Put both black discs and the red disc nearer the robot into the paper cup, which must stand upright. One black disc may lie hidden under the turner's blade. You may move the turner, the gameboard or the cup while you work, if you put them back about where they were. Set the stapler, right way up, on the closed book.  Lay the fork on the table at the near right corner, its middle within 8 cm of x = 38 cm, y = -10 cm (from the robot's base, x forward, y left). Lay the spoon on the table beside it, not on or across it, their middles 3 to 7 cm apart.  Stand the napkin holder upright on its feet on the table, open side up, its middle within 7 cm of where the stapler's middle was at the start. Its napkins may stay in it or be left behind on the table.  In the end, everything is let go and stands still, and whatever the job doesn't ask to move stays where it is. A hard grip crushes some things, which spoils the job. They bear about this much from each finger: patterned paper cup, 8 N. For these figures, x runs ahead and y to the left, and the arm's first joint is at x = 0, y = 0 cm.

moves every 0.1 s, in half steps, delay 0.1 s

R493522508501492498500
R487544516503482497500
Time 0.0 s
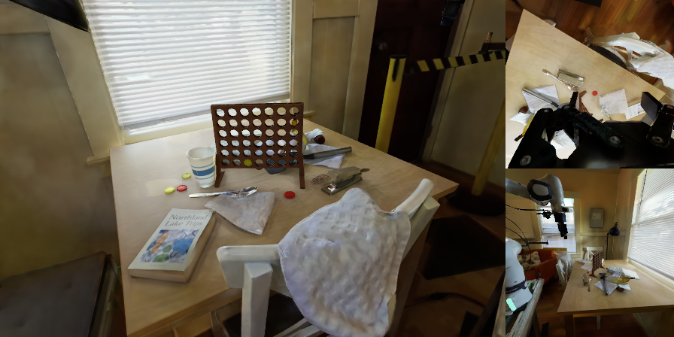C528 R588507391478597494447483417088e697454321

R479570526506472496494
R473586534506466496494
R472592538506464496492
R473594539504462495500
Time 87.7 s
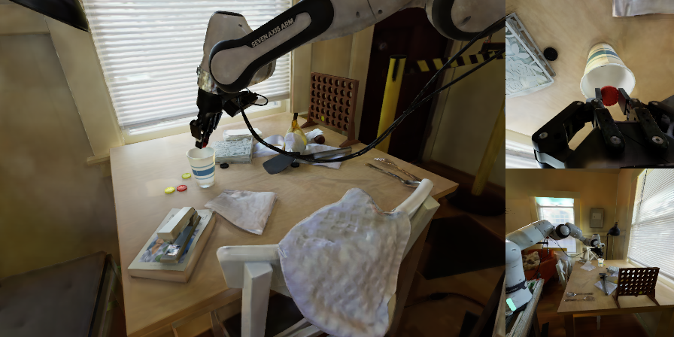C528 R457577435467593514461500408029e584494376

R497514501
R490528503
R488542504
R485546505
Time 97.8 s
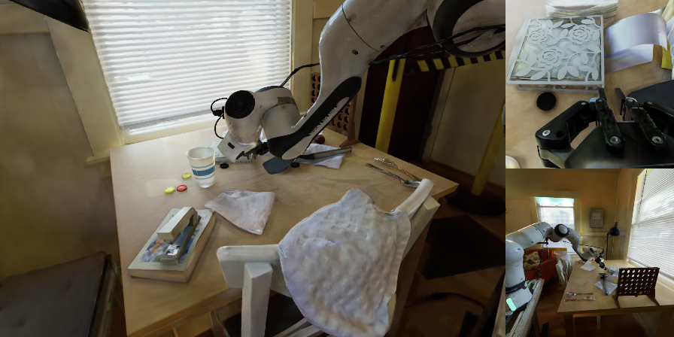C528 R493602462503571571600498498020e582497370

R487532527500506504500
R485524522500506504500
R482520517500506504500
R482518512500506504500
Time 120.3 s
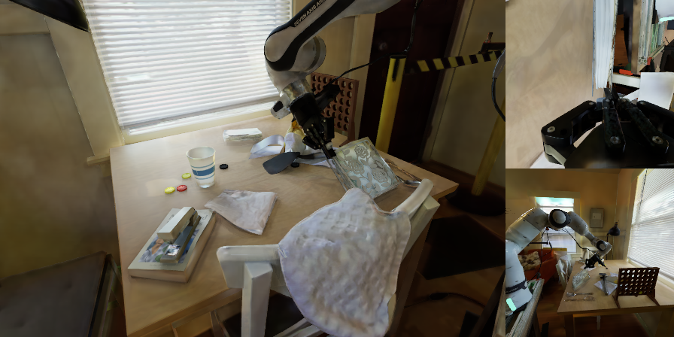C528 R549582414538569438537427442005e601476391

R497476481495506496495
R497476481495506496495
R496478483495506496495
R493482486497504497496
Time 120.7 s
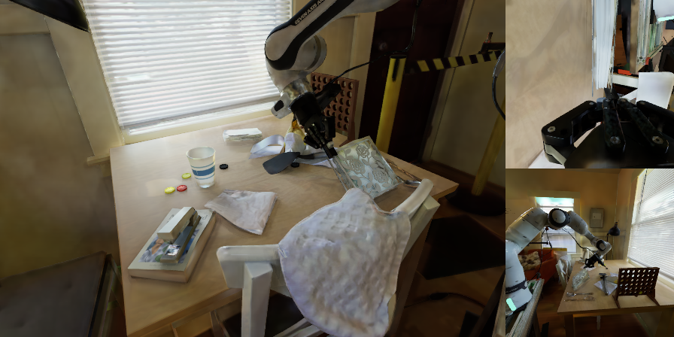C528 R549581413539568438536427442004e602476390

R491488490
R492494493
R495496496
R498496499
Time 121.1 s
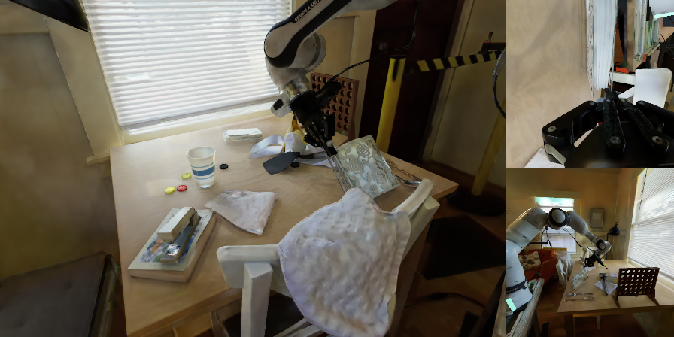C528 R549580412538568437534426442003e602475390

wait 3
R498498504
R498498504
R498498504
hold
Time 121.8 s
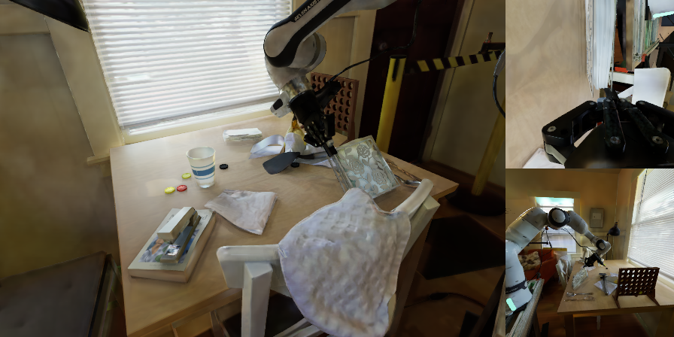C528 R549579412538567437534426442003e602475390

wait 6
R497488503512500507497
R496472505526500517497
R499464502538500524497
R509460493547498528497
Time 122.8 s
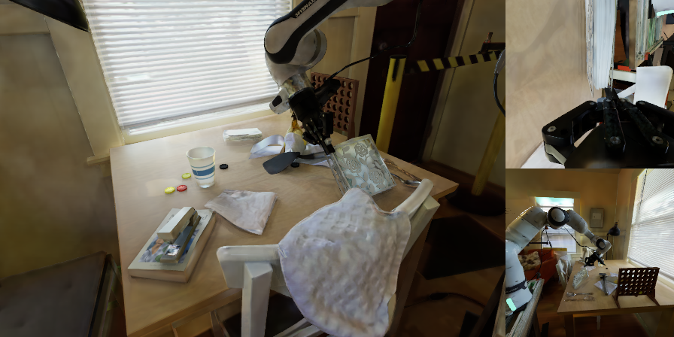C528 R547578413535571439536430439003e604472389

R524464484551498527497
R536470476552496526497
R545478475552496526497
R548484477550498525497
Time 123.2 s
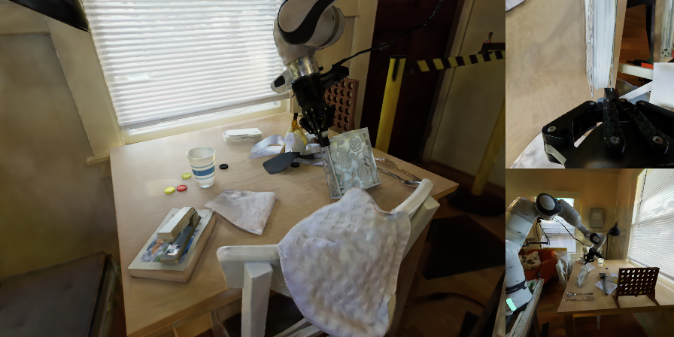C528 R544573413524587457543450425003e612458379

R553488472550498527497
R554492468546496525497
R551494471537496521497
R546496471533496520497
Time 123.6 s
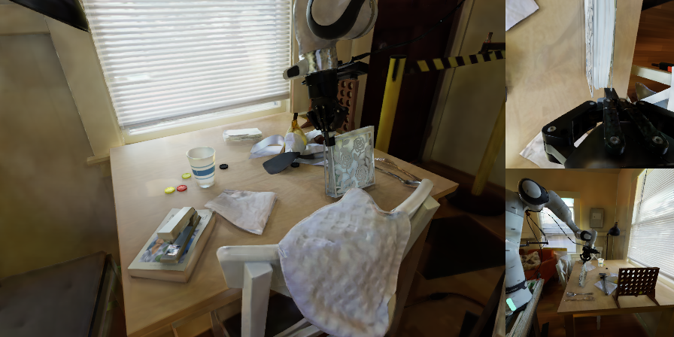C528 R546572409514596477547473416003e624447369

R539498479529496518497
R535498482528496516497
R531500482526494515497
R526498485523494514497
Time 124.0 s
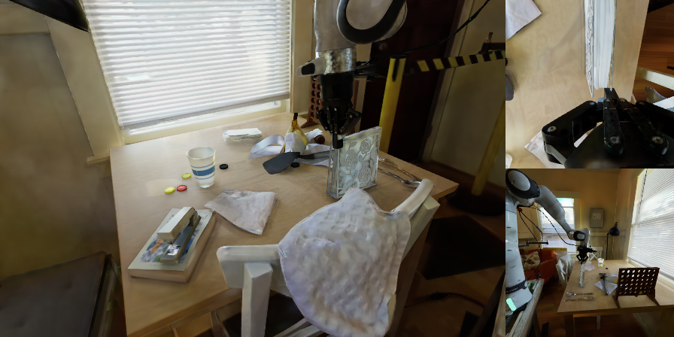C528 R550572406507599489548487413003e633443364

R522500489517494511497
R516502493511494509497
R513504499509494506497
R511504500507494505497
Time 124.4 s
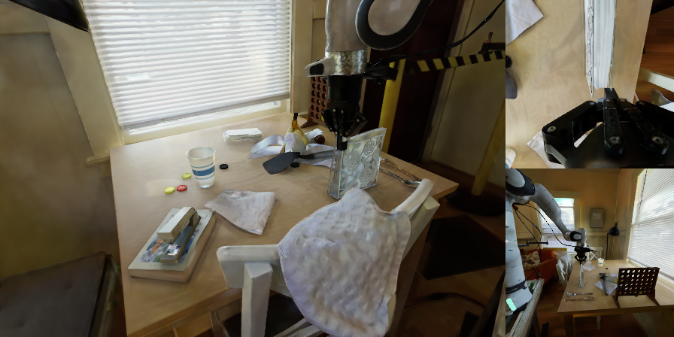C528 R551572405504600494548493413003e637441362

R511504500507494505497
R509504499507494505497
R509504499505494504497
R509504499505494504497
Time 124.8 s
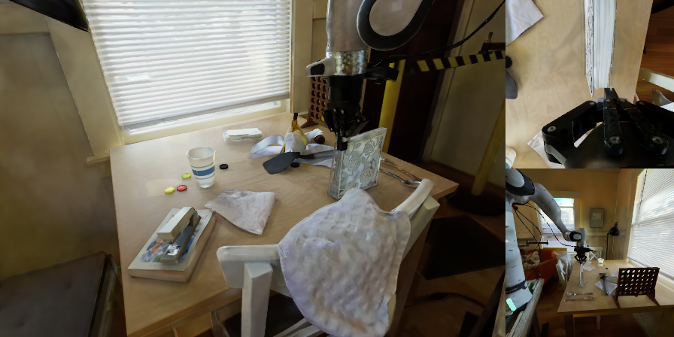C528 R552572405504600495548494413003e637441361

R508502501505494504497
R508500501504496502497
R506498502
R503498503
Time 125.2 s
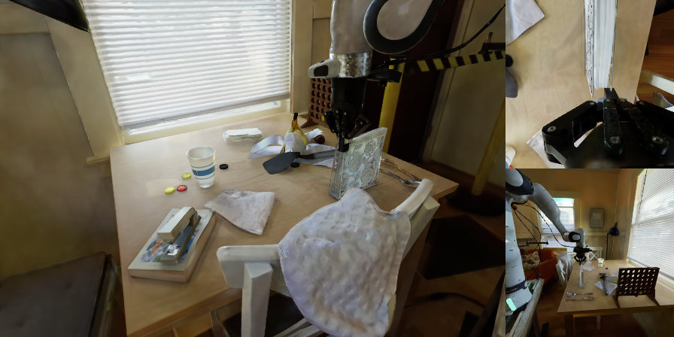C528 R553573404502600497550496414003e638441361

R498496504
R497496503
R496496500
R496496500
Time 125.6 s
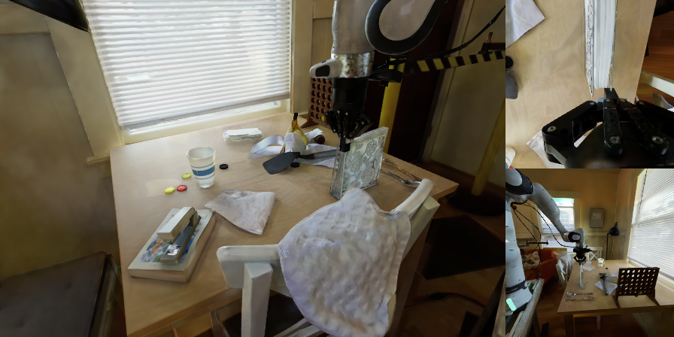C528 R553573404502600497550497414003e638441361

R496496500
R497496503
R497498503
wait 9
R500502500500500500527
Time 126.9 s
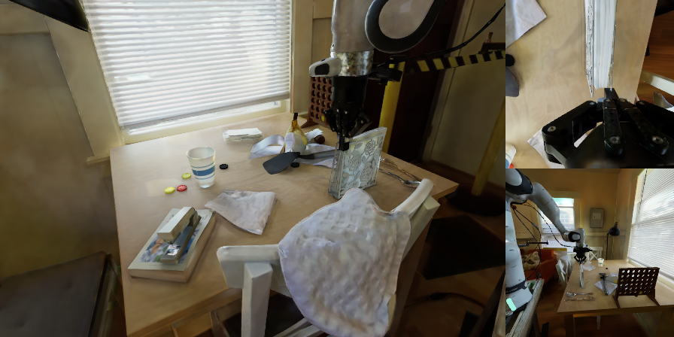C528 R553572405502600498551497414003e639441361

R500502500500500500527
R500502500500500500525
R503504499500500500517
R503506499500500500508
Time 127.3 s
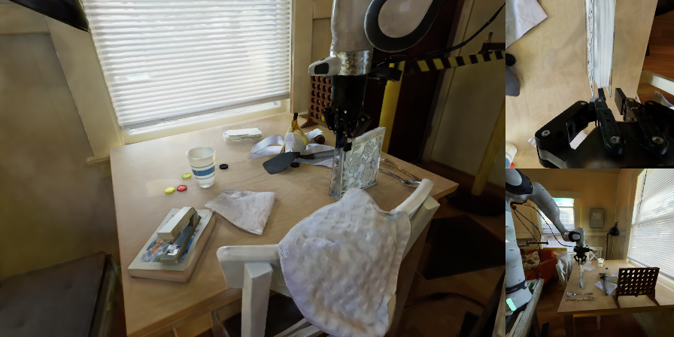C528 R552572405502600498551497414025e639441361

R503506499
R503506499
R503506499
R503504499
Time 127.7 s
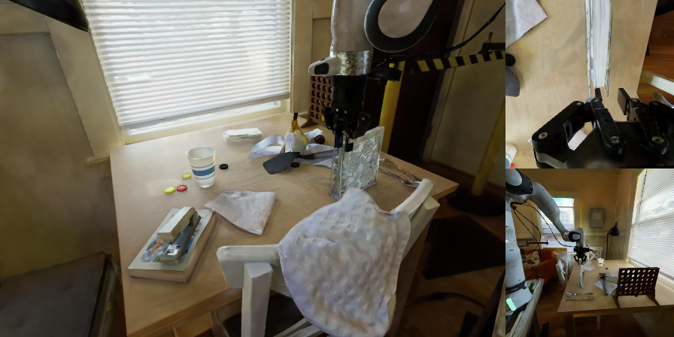C528 R552572405502600498551497414030e639441361

R503504499
hold
hold
R500476500
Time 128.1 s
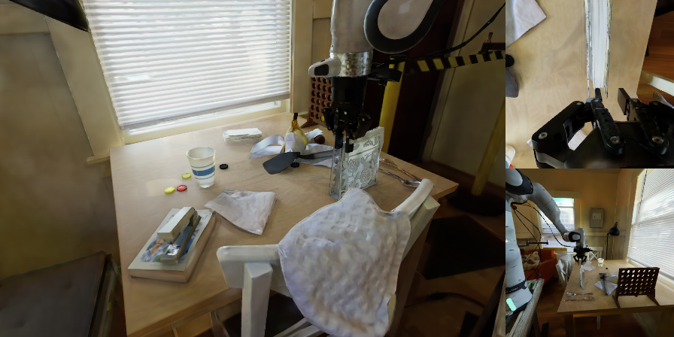C528 R553573405502600497551496414030e638441361

R500452500
R500436511
R500424522500502500500
R500448548500506500500
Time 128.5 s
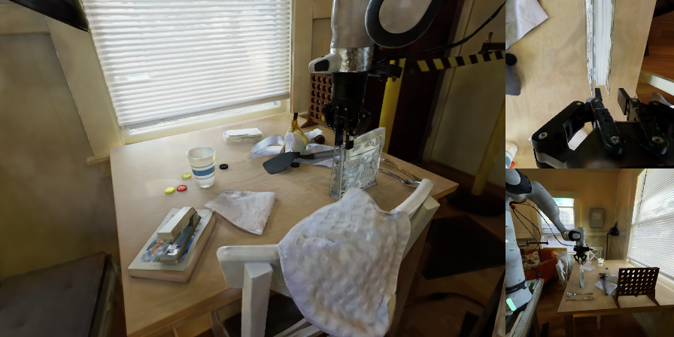C528 R552569405502600498551497414030e640440360

R502476570500508500500
R500506584501508498500
R497524592501508498500
R490534593501508498504
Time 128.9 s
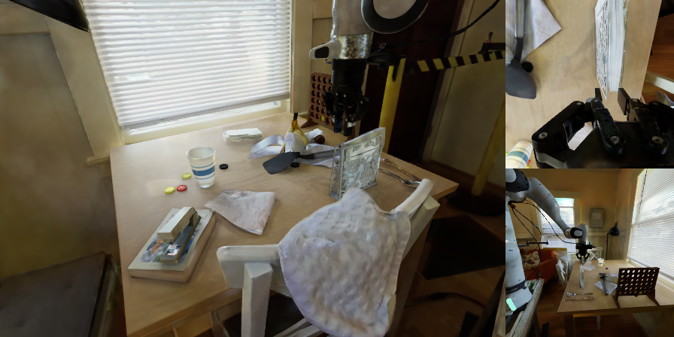C528 R554565414501600498548498412030e641440361

R483538595500508500500
R479538595500510500505
R474538595499510502500
R472536595499510502500
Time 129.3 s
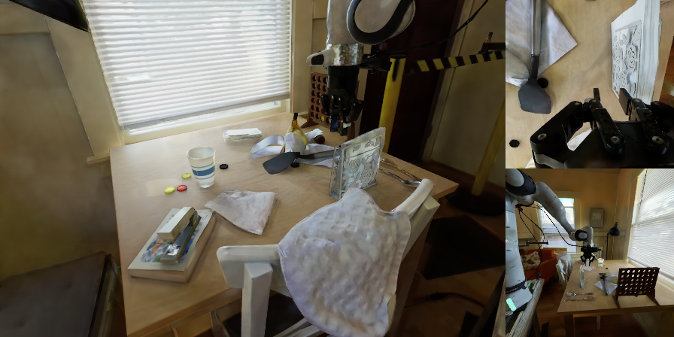C528 R555571428503600499544498410034e634443366

R472536595498510504500
R472536595500510504500
R472536595500510504500
R472538595500510504500
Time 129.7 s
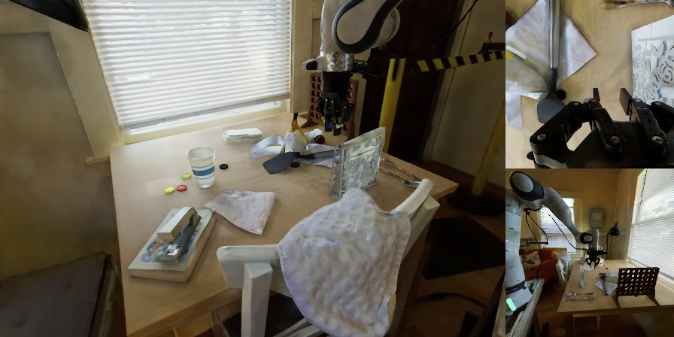C528 R555576441502600500540499408035e627447372

R472538596500510504500
R472538596500510504505
R472538595498510504505
R473528571498508504500
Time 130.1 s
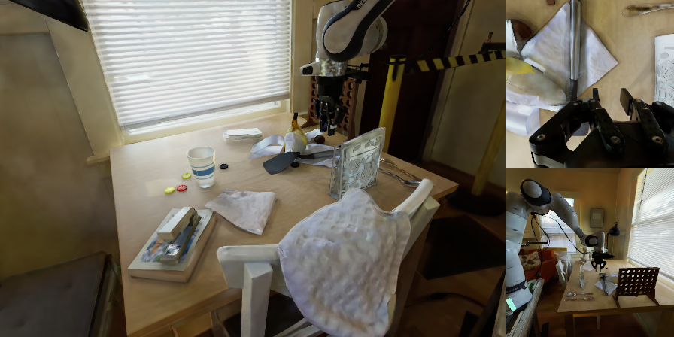C528 R555581454502600501536500407038e621452378

R474532559499506502500
R473532545499506502500
R473532539498506504500
R476530533498506504500
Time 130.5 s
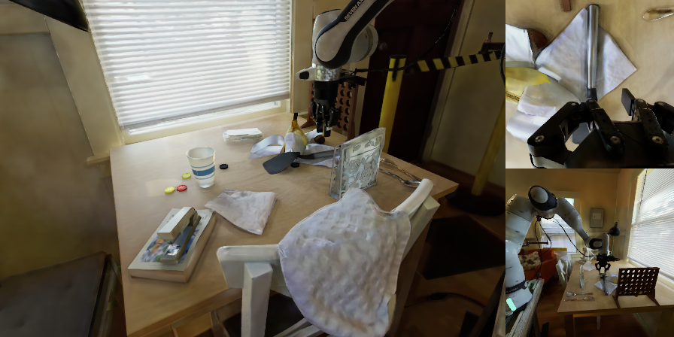C528 R554585463502600501533501406041e616457383

R479528526
R479526520
R478524512
R477522510
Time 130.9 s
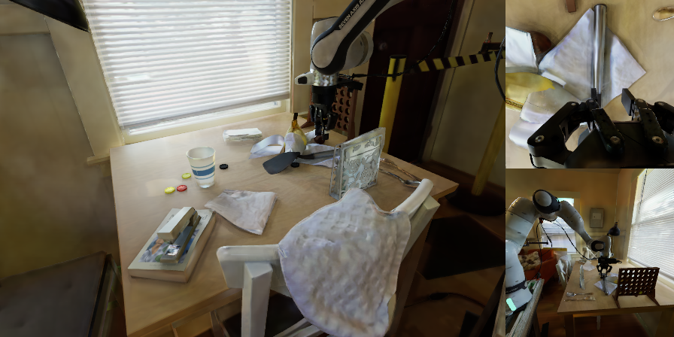C528 R554589466503600501532500405041e614461386

R477522508
R477522508
R480518507
R478512506498502506500
